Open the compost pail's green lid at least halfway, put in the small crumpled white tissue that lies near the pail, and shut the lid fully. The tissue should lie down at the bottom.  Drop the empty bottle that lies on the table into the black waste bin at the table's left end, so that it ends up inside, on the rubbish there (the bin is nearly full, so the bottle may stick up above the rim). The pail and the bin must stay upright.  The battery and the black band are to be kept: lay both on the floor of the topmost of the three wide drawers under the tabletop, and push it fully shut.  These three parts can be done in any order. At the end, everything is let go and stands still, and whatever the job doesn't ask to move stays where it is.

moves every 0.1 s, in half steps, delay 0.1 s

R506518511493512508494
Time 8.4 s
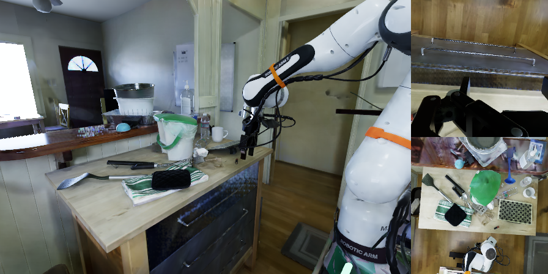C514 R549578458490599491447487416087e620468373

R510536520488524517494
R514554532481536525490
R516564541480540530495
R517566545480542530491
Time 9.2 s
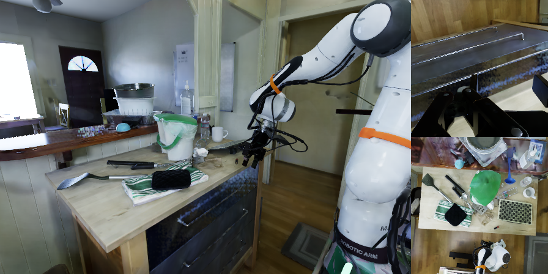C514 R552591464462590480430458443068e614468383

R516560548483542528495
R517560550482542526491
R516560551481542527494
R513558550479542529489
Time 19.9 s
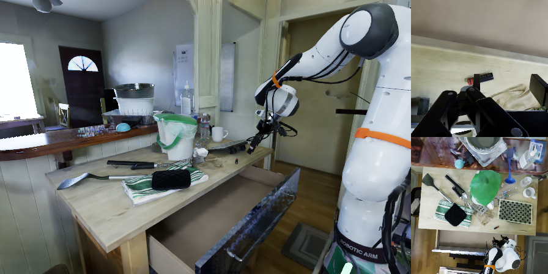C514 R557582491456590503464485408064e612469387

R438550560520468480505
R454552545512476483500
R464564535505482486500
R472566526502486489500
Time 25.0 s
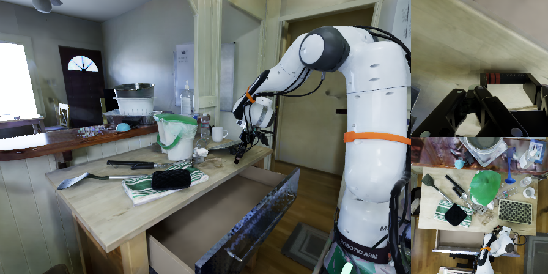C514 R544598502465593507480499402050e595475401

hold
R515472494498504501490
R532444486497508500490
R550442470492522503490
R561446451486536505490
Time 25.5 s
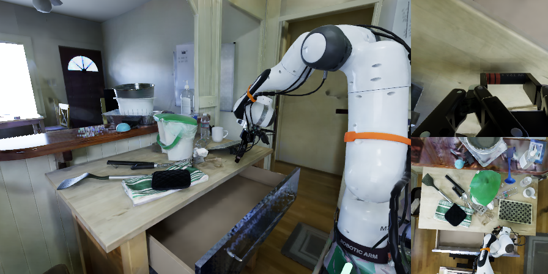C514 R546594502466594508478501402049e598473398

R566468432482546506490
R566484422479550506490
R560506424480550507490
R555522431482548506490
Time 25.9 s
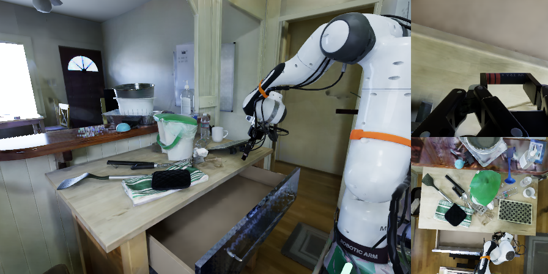C514 R555591494466594508458493410049e605470392

R545544446486540505490
R533560460490532503490
R515572476492522503490
R503580490495516504490
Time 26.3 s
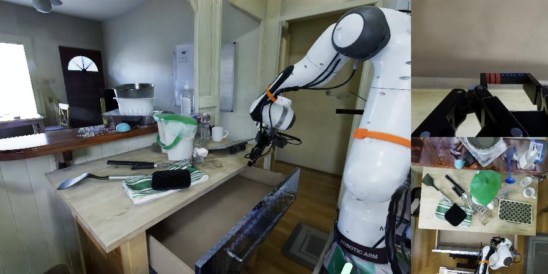C514 R561597487466594508446488417050e609469389

R494586502497510502490
R492592509499506498490
R488596511
R486598515
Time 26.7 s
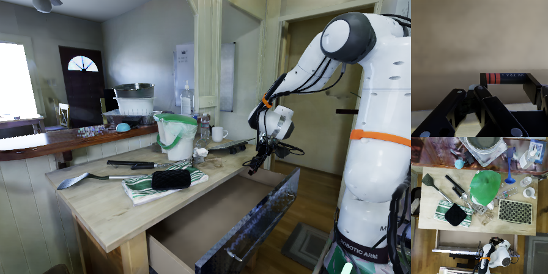C514 R562610484465593509442486420049e602471394

R483596520
R479594526
R479594531
R479592531
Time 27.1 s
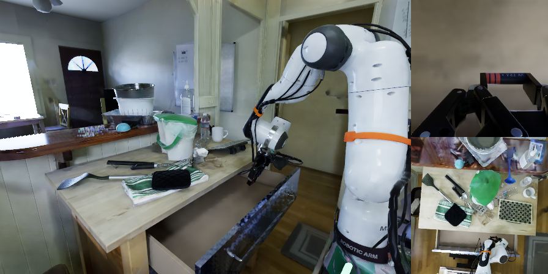C514 R560621482466594508442486419049e594475401

R484570532
R483564533
R481556532
R479552531
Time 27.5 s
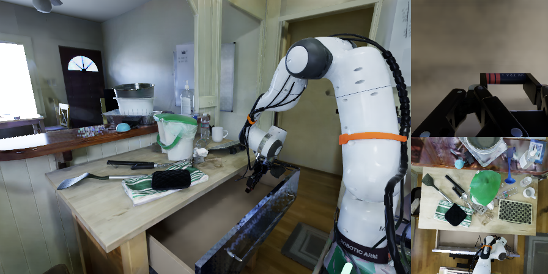C514 R559631483467594508443486419049e587480408

R482546529
R483542528
R483536528
R485532526
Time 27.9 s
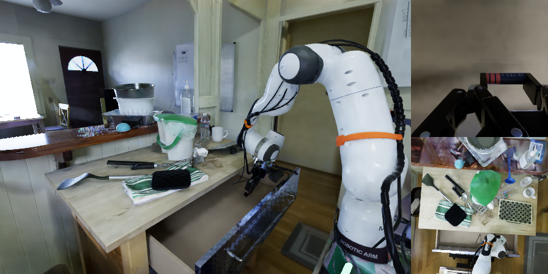C514 R558636484467594508443486419049e584484412

R485530526
R484528525
R484528525
R485524524
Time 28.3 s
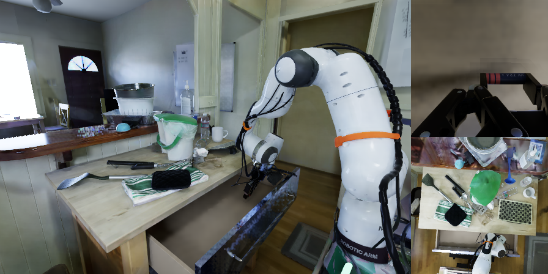C514 R557639484467594508443486419049e582486414

R488520524
R490514523
R490510523501504504518
R490508523501504504518
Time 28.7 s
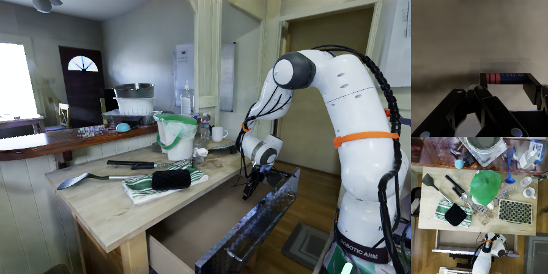C514 R557641484467594508443487419049e581487415

R489508521501504504518
R489510518501502504512
R491510512
R494506505
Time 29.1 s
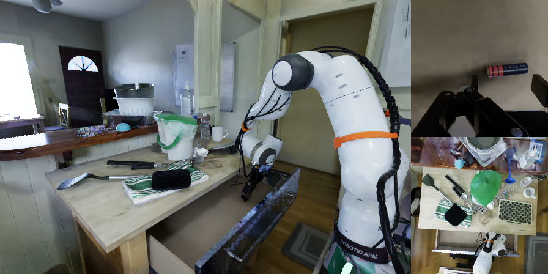C514 R556642487466594509442487420067e581488416

R497502500
R498498497
R496496495
R498494497
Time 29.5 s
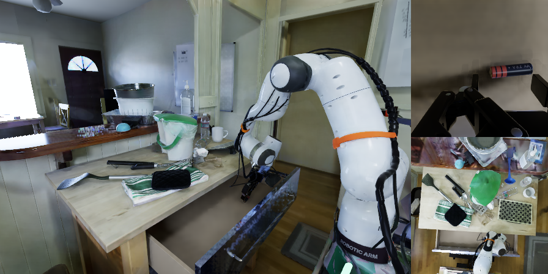C514 R555643487466594509442486420067e580489417

R499494496
R500494497
R500494497
R500494497
R500494497
R502494499
R502494499
R500496497
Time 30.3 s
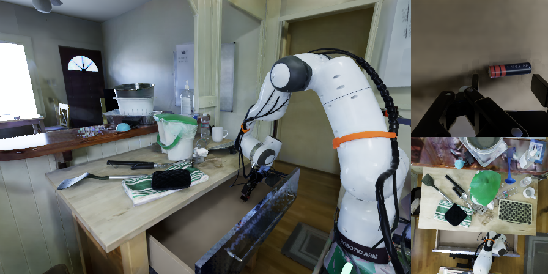C514 R555643487465593509442486420067e580489417

R502496496
R502498496
R504500495
R504500495
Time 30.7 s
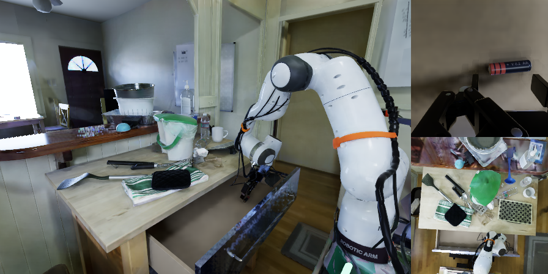C514 R555642488465593509442486420067e580489417

R504500495
R502500496
hold
hold
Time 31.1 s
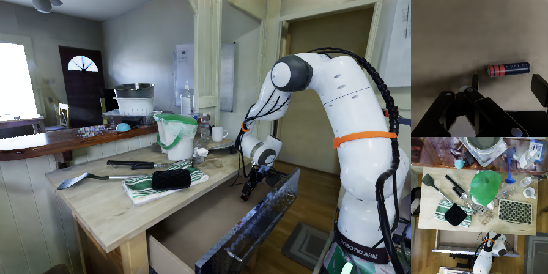C514 R555642487465593508442486420067e581488416

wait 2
R505462496
R510422493
R514376489503500500500
R514344482504500499500
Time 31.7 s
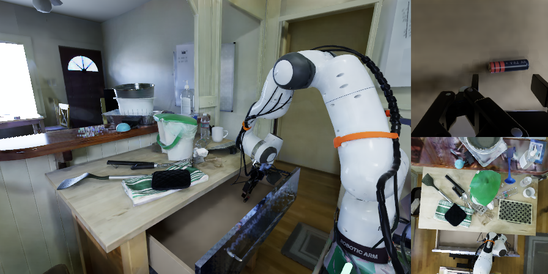C514 R557636488466594509443487419067e585484412

R511326474508500501500
R510322467511498502500
R507324467514498502500
R508326471517496502500
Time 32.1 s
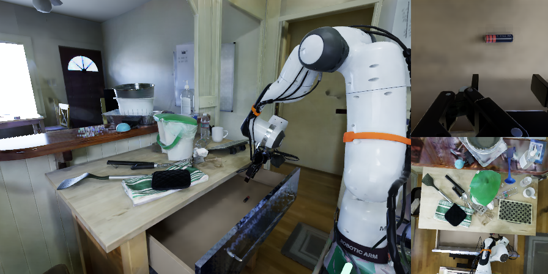C514 R559612487466593513445491417067e599473397

R493330490520492507488
R480334510522488513488
R462350536519482518474
R454366558517478522484
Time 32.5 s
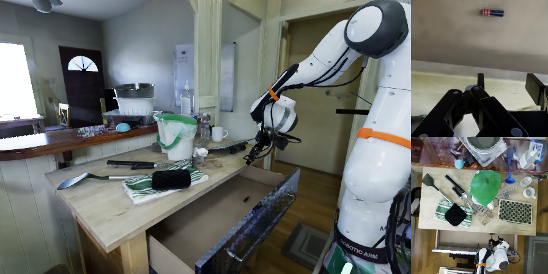C514 R557590486461590519451497413055e614468383

R442392576514472522469
R430408593514470525478
R423430594511472522478
R424448595510476517488
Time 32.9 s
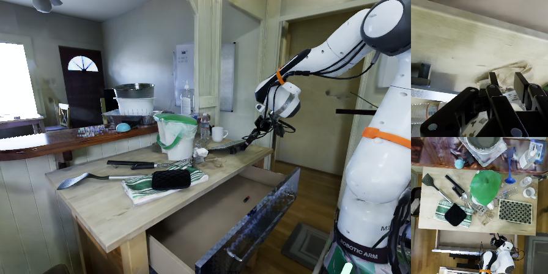C514 R549571493443581518465496406023e618468381

R425466590510478513485
R424474588508478511490
R421478585508480511488
R418480584508480511495
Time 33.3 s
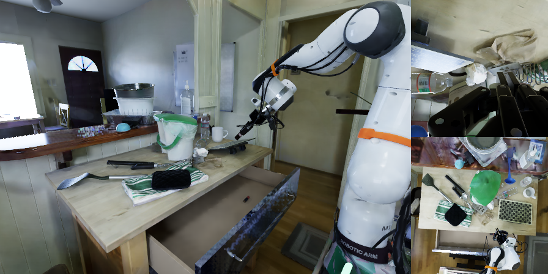C514 R541565500435575514475496403008e613469386

R416482581508480511493
R412486579506480511500
R410490576506482511500
R408494574504482509500
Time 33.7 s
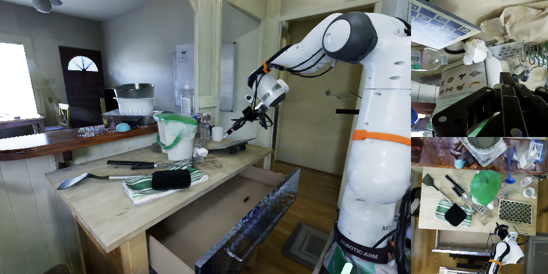C514 R531560506427568509486497401000e605471393

R409500572504482509500
R410504570503482510500
R409506569503482510499
R410508566503484510499
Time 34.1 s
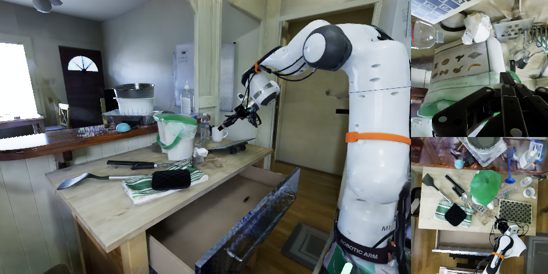C514 R518556512421561502496498400000e596475401

R428512557502488506499
R431514552502488506499
R438514547502490506499
R441512545502490506499
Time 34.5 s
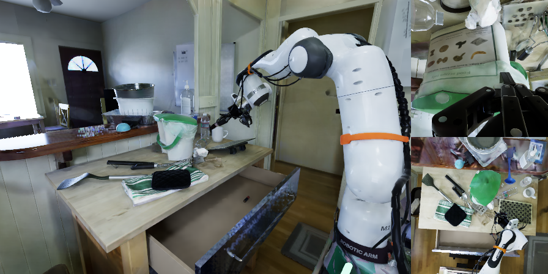C514 R510555516418558498502499400000e590479407

R447512540501492504499
R452514536500492503499
R457516535500494503499
R460516533
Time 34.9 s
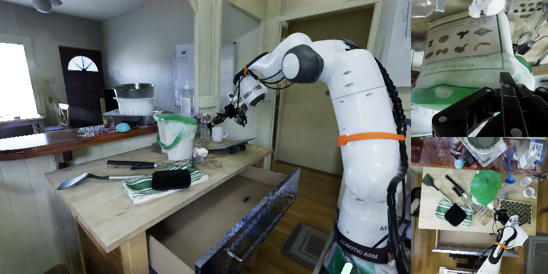C514 R505553519416555494506499400000e587482411

R461518532501496502499
R462518529500494503499
R463518528500494503499
R469520526
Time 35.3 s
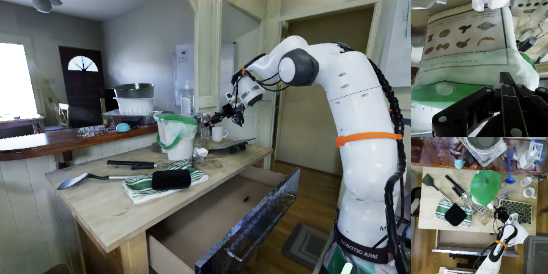C514 R502553520416553493508500400000e586484413

R475522524
R479520521
R479520519
R480520517
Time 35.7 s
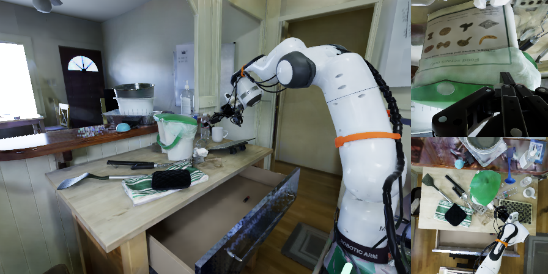C514 R501553521415553492509500400000e585485415

R480520517
R482520516
R487514512
R493506508
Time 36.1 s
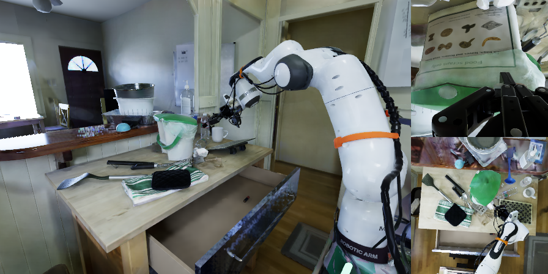C514 R499555523415553492510500400000e584486416

R498498504
R503494500
R503492498
R502494496
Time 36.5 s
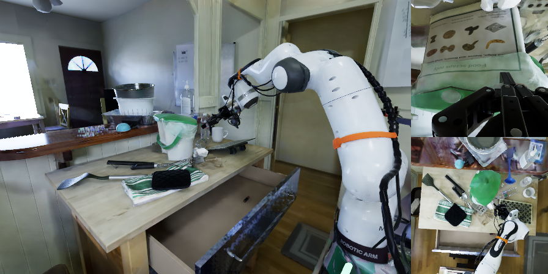C514 R498556524416553492510500401000e583488417

R502496493
R501498494
R501498494
R501498494
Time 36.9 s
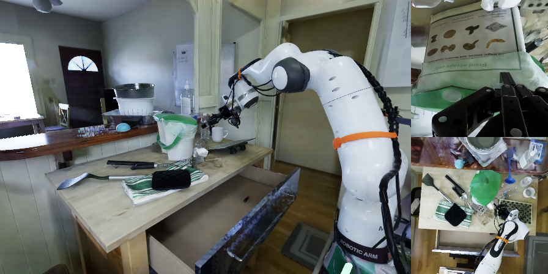C514 R498556524416553492510500400000e583488418

R501498494
R501498494
R477500490
R452502483
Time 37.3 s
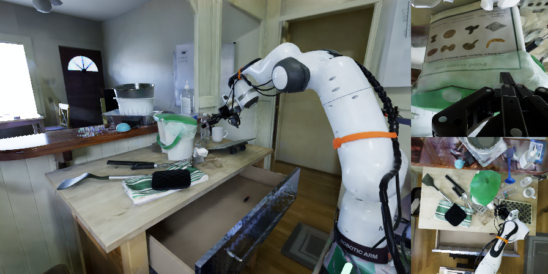C514 R498556524416553491510500400000e583488417

R444494485
R443486491
R462474503
R481464512503506498499
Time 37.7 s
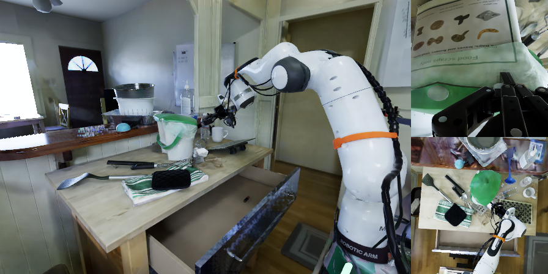C514 R491554520415552489512498401000e582488416

R494450515505506496499
R498440514505504496499
R490416507505504496499
R481396502504502495499
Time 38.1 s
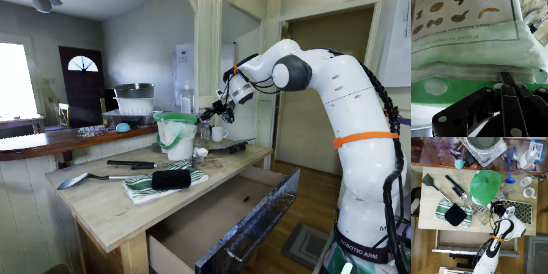C514 R489546520414551490510498401000e582487415

R463380488504502495499
R446370475504500492499
R428372464502500493499
R416380458502500493499
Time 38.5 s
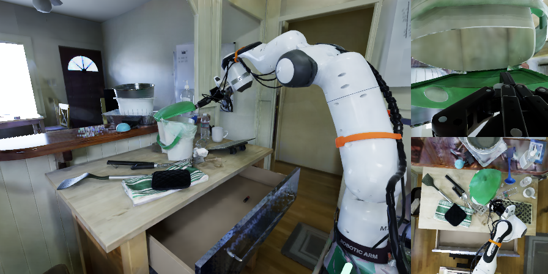C514 R482525517414551491509499400000e583484412

R411402459502500493499
R411424462504500492499
R418448472505502494499
R421464479505502494499
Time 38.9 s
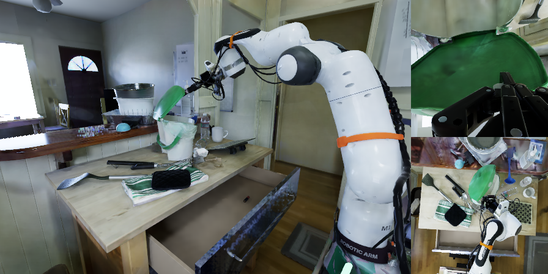C514 R471510509414551489511498401000e582483409

R424478485505504494499
R424488490505504494499
R441500502507506492499
R442506504508506494499
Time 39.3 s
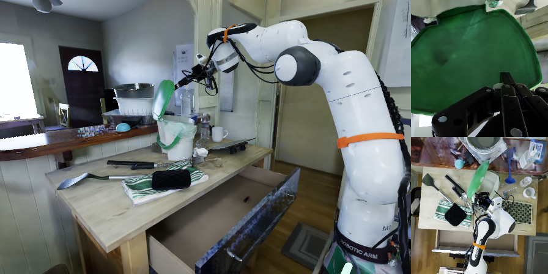C514 R460503502415551488512497401000e579484408

R448510507508506494499
R449512506508504494499
R455512507508504494499
R459512509506506495499
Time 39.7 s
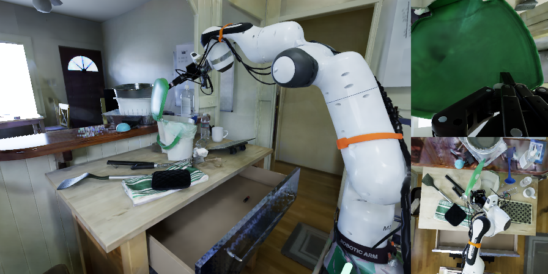C514 R455503500415551488512497401000e577485408

R464512512506506495499
R467512513506506495499
R468512514508504494499
R468512514508504494499
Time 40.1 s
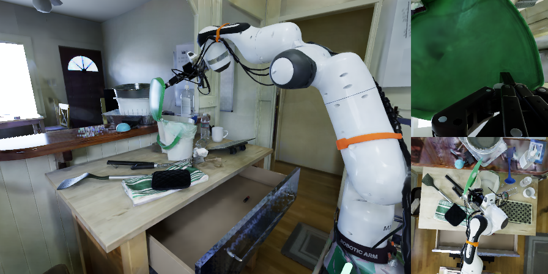C514 R452502499415551488512497401000e575486408

R467512513508506494499
R471514515508506494499
R476514515506506495499
R482514519506504495499
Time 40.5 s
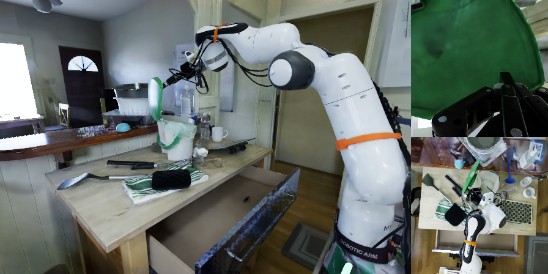C514 R450502497415551488512497401000e574486408

R486514521506504495499
R486514521506504495499
R489514521506504495499
R489514518506504495499
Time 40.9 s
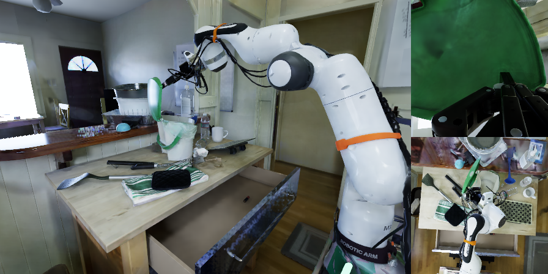C514 R449503498415552489511497401000e573487408

R491510514505504496499
R496504508
hold
hold
